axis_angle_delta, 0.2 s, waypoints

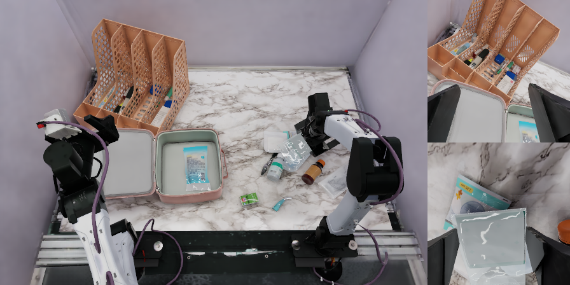R 365 -308 47, 31 -29 -90, -87 -46 -16, 80. L 267 361 310, 99 12 -6, 13 -91 40, 89. Camera -172 50 968, 50 -1 -87, -1 -100 1

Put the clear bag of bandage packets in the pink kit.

right position: 0.3 -0.4 1.9; rotation: -0.31 -0.80 -0.51 1.8; gripper: 7.3
left position: 0.0 0.0 0.0
